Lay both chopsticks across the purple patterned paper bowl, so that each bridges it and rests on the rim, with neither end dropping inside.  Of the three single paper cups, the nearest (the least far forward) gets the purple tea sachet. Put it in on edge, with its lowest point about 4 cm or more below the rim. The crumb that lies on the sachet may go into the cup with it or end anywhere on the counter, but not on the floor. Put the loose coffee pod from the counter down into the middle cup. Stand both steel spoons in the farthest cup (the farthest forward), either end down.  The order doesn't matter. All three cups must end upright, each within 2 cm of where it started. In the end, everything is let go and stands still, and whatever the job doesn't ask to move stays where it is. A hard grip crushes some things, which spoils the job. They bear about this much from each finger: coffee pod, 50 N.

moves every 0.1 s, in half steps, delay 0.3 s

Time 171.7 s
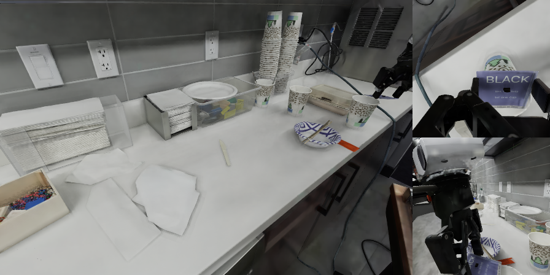C533 R650564415500599517400500498066e691464298

R498474529446494498490
R497474530446494498490
R499478531455496497490
R500472534468496495490
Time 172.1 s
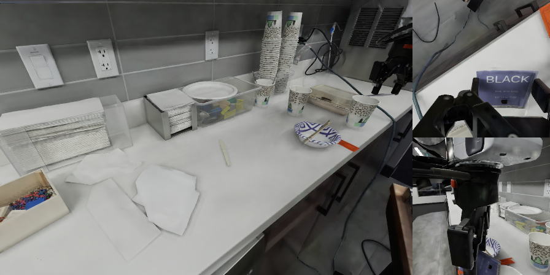C533 R649562415499599488400499497066e683461314

R501466532466494494490
R498464527459494498490
R494474525451498504490
R495494530445500508490
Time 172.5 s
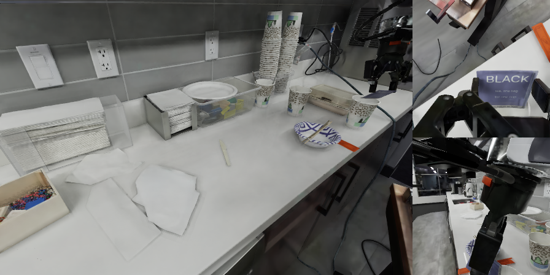C533 R650561418504594466400503497066e670459331

R493514536442504512490
R490526539442506512490
R487526542445508510490
R486524540460508509490
